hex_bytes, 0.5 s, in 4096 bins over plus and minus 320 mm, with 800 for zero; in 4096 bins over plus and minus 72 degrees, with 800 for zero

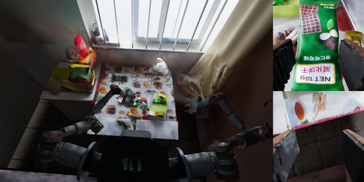R 446 1116 518, -40 91 14, 32 -1 95, 44. L 9 1148 581, 64 76 -13, -29 7 -95, 44. Camera 1249, 1 85 53, 100 -1 0

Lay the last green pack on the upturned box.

80080080080080080061EA5D73EA4188F84A7A66B5
